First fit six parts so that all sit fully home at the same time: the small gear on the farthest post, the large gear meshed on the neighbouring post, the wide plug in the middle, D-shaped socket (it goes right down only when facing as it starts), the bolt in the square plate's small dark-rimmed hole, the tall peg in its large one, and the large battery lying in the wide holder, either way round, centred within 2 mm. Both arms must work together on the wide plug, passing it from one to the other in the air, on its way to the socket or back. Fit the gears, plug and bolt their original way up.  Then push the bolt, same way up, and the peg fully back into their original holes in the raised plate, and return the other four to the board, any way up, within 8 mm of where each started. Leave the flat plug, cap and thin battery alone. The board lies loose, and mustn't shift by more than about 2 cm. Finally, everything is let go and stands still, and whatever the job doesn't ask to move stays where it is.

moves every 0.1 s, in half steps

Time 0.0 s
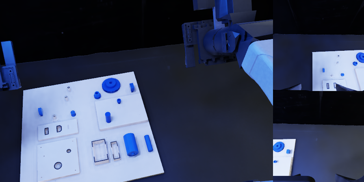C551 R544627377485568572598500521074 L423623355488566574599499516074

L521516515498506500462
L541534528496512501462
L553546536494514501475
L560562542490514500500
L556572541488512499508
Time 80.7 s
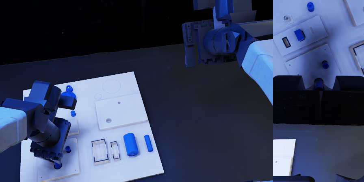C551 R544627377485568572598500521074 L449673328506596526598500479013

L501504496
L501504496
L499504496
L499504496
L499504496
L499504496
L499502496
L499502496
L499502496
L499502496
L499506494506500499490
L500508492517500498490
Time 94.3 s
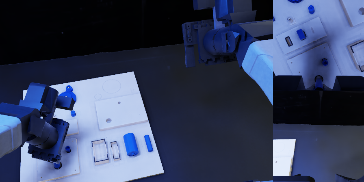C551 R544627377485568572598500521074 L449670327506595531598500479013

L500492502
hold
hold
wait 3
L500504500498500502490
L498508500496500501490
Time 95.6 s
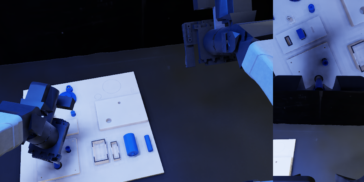C551 R544627377485568572598500521074 L449671327506596529598500479013

L497518493491500502490
L499516496491500502490
L498512498494502501490
L500512500494500501490
L500512500
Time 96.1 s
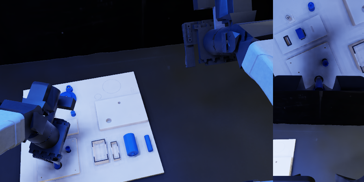C551 R544627377485568572598500521074 L448672327505596527598500479013

L500512502494500501490
L500510500
L498510500
L498510498
L498510498
L498510498
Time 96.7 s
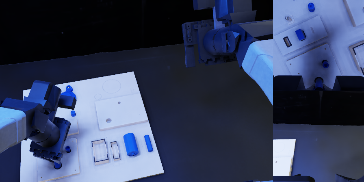C551 R544627377485568572598500521074 L449672328505596526598500479013

L498510498
L498508498
L499506496
L499504496
L497504495
L499504496
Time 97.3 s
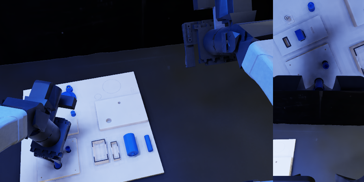C551 R544627377485568572598500521074 L449672328505597525598500480013

L499504496
L499504496
L499504496
L499504496
L499504496
L499504496
L499504496
L499506494508502500490
L497508493516502500490
L498508491525502497490
L498506489528502496490
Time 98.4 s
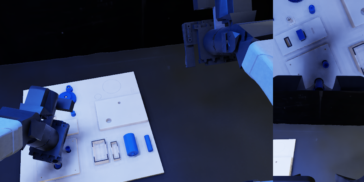C551 R544627377485568572598500521074 L449673328507594534598500480013

L498506491530502494490
L498506491530502494490
L499506494521502497490
L501506496511502498490
L500506498
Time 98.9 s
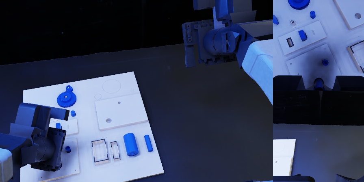C551 R544627377485568572598500521074 L448674327510587547598500479013

L500506498
L500506498
L500506498
L500506498
L500506498
L500506498
L500506498
L500506498
L500506498
L500506498
L500506498
L500506498
L500506498
L500506498
L500498498
L500492500500500500490
L500486500
L500482500
L500478500
L500474500
L500472500489500502490
L502474502480502506490
L502476502472502508490
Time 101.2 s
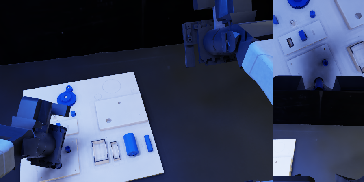C551 R544627377485568572598500521074 L448672327509590543598500479013

L502478502469502510490
L500478502480502506490
L500480500489500504490
L498480498
L500482500
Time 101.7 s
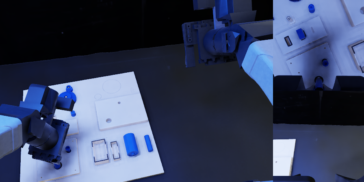C551 R544627377485568572598500521074 L448672327506595530598500479013

L500482502
L501484504
L500484508
L503486513506500499490
L504490511506502499490
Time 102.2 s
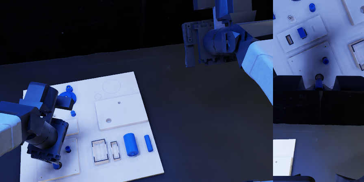C551 R544627377485568572598500521074 L448670327505596529598501479013

L503494507
L503496507
L501496506
L501496506
L501496506
L501498504
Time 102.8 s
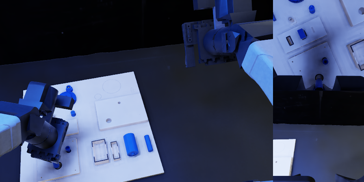C551 R544627377485568572598500521074 L448670327506595530598501479013

L501500504
L501500504
hold
hold
hold
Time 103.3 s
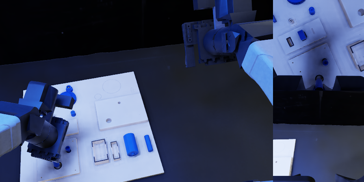C551 R544627377485568572598500521074 L448669328506595531598501479013

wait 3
L500504498498500500490
L501508496496500501490
L499512496494500501490
L499514494491500502490
L499518494491500502490
L499518494489500502490
L499516494491500502490
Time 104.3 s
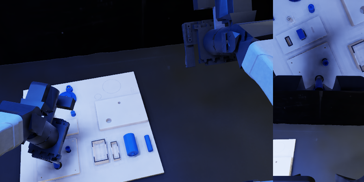C551 R544627377485568572598500521074 L448671327505596528598501478013

L499516494491500502490
L501512496494500501490
L500510498494500501490
L500510500494500501490
L500510502494500501490
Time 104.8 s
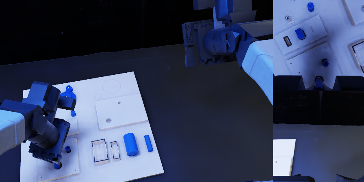C551 R544627377485568572598500521074 L448672327505596527598501478013

L500510502494500501490
L500510502494500501490
L500510500494500501490
L498508498
L498506498
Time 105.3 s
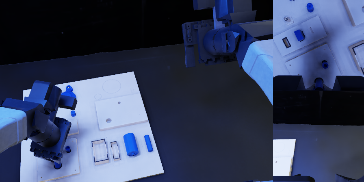C551 R544627377485568572598500521074 L449672328505596526598501478013

L498506498
L498506498
L498506498
L499504496
L499504496
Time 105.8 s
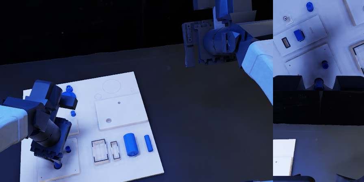C551 R544627377485568572598500521074 L449672328505597525598500478013

L499504496
L499504496
L499504496
L499504496
L499504496
L499504496
L499502496
L499506494506498499490
L498508491515498497490
L498508489526498495490
L498508489530498494490
L498508489530498494490
L496506491530496494490
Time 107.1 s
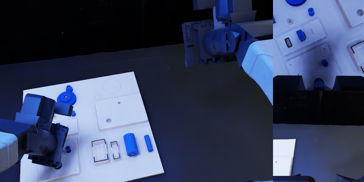C551 R544627377485568572598500521074 L448673327509591541598501478013

L497506493519496496490
L498506498511498498490
L498506498
L498506498
L498506498
L498506498
L498506498
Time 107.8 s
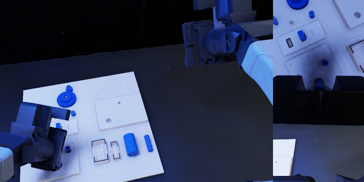C551 R544627377485568572598500521074 L448674327510588547598501478013

L498506498
L498506498
L498506498
L498506498
L498506498
L498506498
L498506498
L498506498
L498506498
L498506498
L498498498
L500492500500500500490
L500486500
L500482500
L500478500
L500474500
L500474502489500502490
L500476502481498504490
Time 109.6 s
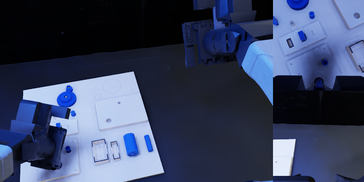C551 R544627377485568572598500521074 L448672327509589544598501478013

L501478504472498506490
L502480502470498508490
L500480500478496505490
L498482498489496502490
L498482498
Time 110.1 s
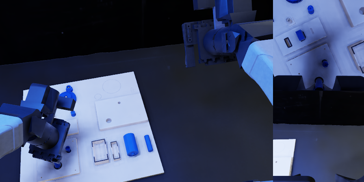C551 R544627377485568572598500521074 L449672328506595531598501478013

L500484498
L502484502
L502484502
L501484504
L501488504
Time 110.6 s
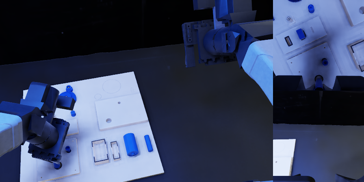C551 R544627377485568572598500521074 L449670327506595529598500479013

L499492504
L500494502
L500496502
hold
hold
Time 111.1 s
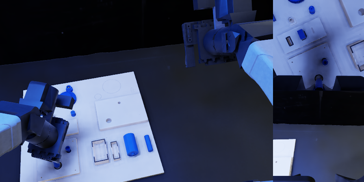C551 R544627377485568572598500521074 L449670327506595530598500479013

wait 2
L500502502
L500504502498500500490
L500508500496500501490
L500510498494500501490
L499514496491500502490
L499518494491500502490
L499518494489500502490
L497518493489500502490
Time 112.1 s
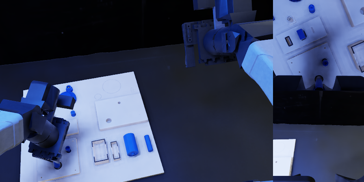C551 R544627377485568572598500521074 L449670328505596528598501479013

L499516496492500500490
L501512496494500501490
L500510498
L502510500494500501490
L502510502494500501490
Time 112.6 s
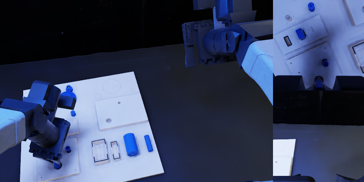C551 R544627377485568572598500521074 L449671328505596526598501479013

L502510502
L500508500
L500508498
L501508496
L501510496
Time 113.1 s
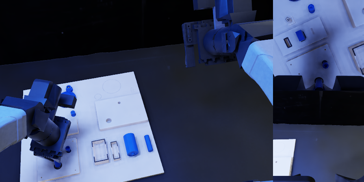C551 R544627377485568572598500521074 L449671328505596526598501479013

L501510496
L499508496
L500504498
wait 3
L501504496509502498490
L499508494517502498490
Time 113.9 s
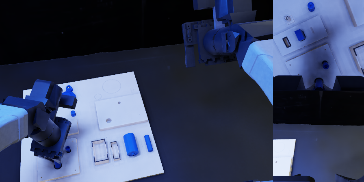C551 R544627377485568572598500521074 L449672328505597526598501480013

L500508492526502495490
L498506491530502494490
L498506491532502495490
L498504491532500495490
L497506495521500497490
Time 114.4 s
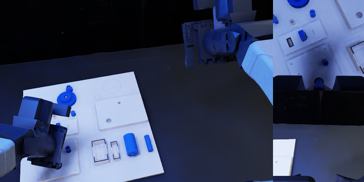C551 R544627377485568572598500521074 L448673327509589544598501480013

L498508498511502498490
L498510500
L500510500
L500508498
L500508498
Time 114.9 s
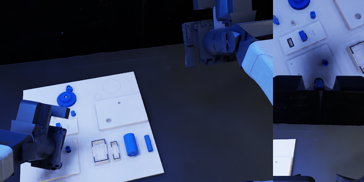C551 R544627377485568572598500521074 L448673327509588546598501480013

L498508498
L498508498
L498506500
hold
hold
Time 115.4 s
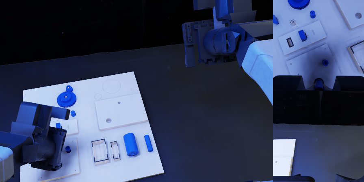C551 R544627377485568572598500521074 L448674327509588547598501479013

hold
hold
hold
hold
L500498498500498500539
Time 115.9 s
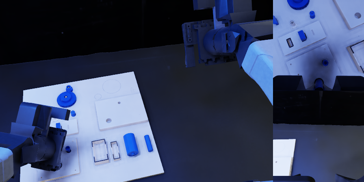C551 R544627377485568572598500521074 L448674327509588547598501479013

L500494500498498500539
L500476500498498500535
L500456502498498498513
L502436502
L501420504
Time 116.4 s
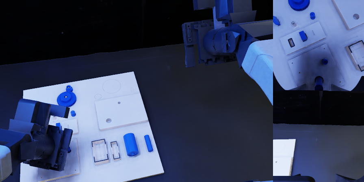C551 R544627377485568572598500521074 L448670327509588547598501479052

L508422502500496500500
L513432497496494501500
L535454498490488500500
L557470500486482499500
L574486506482474498500
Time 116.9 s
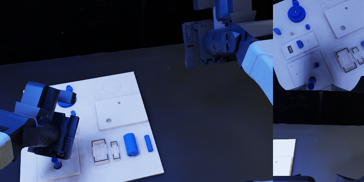C551 R544627377485568572598500521074 L456661329510589545598500479052

L579492512484468498500
L580490518486464499500
L552486516492468498500
L552486516492466498500
L558486515492466500500
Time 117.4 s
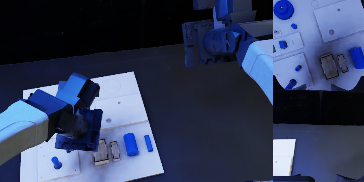C551 R544627377485568572598500521074 L468662331505592539599499490052

L577490521490466500500
L560490515492474498500
L556488515492472498500
L561488513490470500500
L576490519489468502500
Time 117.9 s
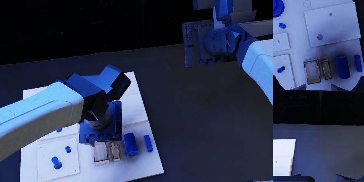C551 R544627377485568572598500521074 L481662335500594534600499503052

L559490511492476500500
L548494505492476500500
L538494504491476502500
L543496510491476502500
L541496507492480500500
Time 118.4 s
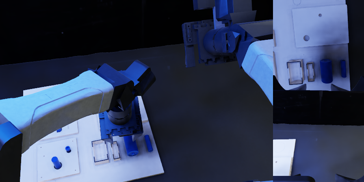C551 R544627377485568572598500521074 L494663338497596529599499514052

L528502502494484501500
L516506500496488501500
L513510499496490501500
L512510501496492501500
L514510501498492500500
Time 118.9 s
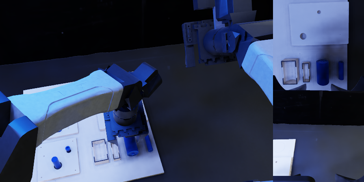C551 R544627377485568572598500521074 L496666338495597526598500518052

L518510504498492500500
L520508504500492498500
L517506506500494498500
L517500508501494496500
L513496507
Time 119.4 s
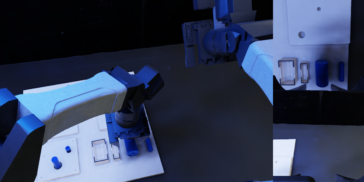C551 R544627377485568572598500521074 L497668338494597525598501519052

L513496507
L511496507
L513496507
L511496507
L509494504
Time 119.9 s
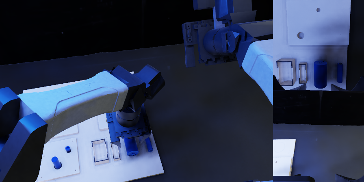C551 R544627377485568572598500521074 L498668339494597525598500521052

L506494501
L502496498
hold
L499502496
L499502496
L497502495
L497502497
L497502497
L497502497
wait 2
L497512505
L495520511
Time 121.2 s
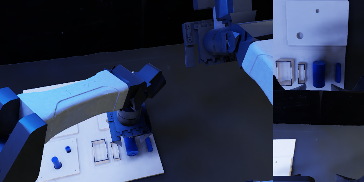C551 R544627377485568572598500521074 L499667339495597525598500522052

L495526515502500502500
L496526518
L496522520
L494520517
L495522513
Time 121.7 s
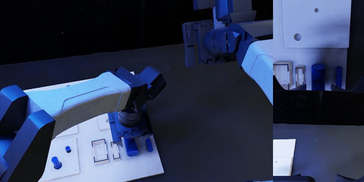C551 R544627377485568572598500521074 L499671340494597525598501522052

L495524511
L496526509
L496520509
L496514509
L496508509
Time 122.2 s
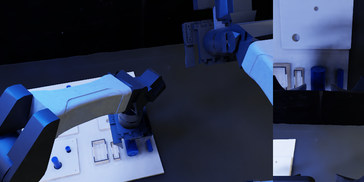C551 R544627377485568572598500521074 L499673341494597525598501522052

L494508507
L494506507
L495504505
L499500504
hold
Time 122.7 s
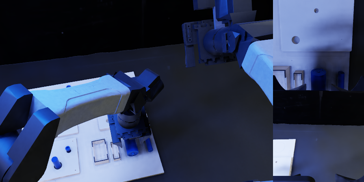C551 R544627377485568572598500521074 L499674342494597525598500521052

hold
hold
L498500498500498500460
L498500500500498500460
L498498500500498500461
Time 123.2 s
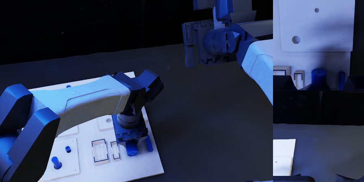C551 R544627377485568572598500521074 L498674342494597525598500521029

L500498500500498500471
L500498500500498500472
L500498500500500500472
L502490500
L502482500
L502472500
L502464500
L494440501504500499490
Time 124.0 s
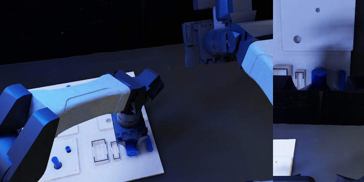C551 R544627377485568572598500521074 L498673341493597525598501521029

L484418500506500499490
L454416494512500501490
L432422493518500500490
L438446492516500502490
L435472488513502505490
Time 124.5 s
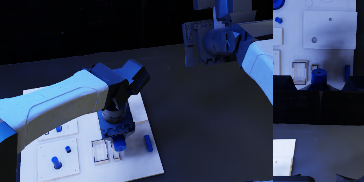C551 R544627377485568572598500521074 L490663340494595530597499523029

L446488492511504505490
L445492490511504505490
L459484501514504501490
L474488508515504499490
L483496511515504497490
